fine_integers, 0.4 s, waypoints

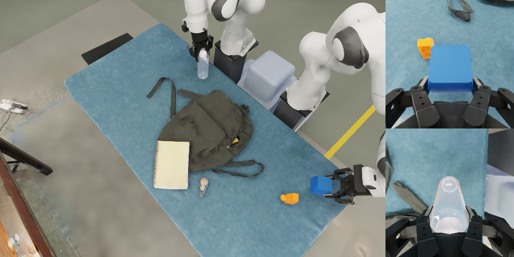R 284 -207 163, 1 23 -97, -99 12 2, 47. L 336 598 104, 35 -50 -80, -82 -57 0, 60. Camera 907 426 1093, -30 -35 -89, -75 66 0
28379,-20655,16262,-19603,22265,2523,4724,33600,59802,10449,24121,-12692,8165,6005

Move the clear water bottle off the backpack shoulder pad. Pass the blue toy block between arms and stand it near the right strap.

32383,-28018,21270,-19678,22390,2023,785,34047,51486,15789,23162,-13694,7973,1991
